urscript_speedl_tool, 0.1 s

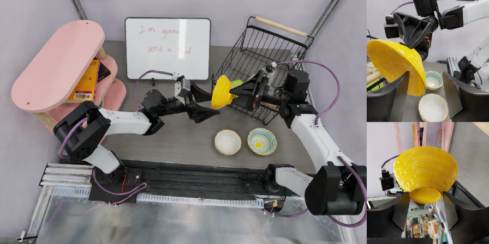R 178 611 425, -89 18 43, 21 98 1, 58. L 108 607 384, 96 -28 4, 2 -8 -100, 53. Camera 887, 0 89 46, 100 0 0

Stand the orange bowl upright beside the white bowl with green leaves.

speedl(in_tool([0.000, 0.000, 0.000, 0.00, 0.00, 0.00]), a=5) # right
rq_move(205) # right
speedl(in_tool([0.000, 0.000, 0.000, 0.00, 0.00, 0.00]), a=5) # left
rq_move(94) # left
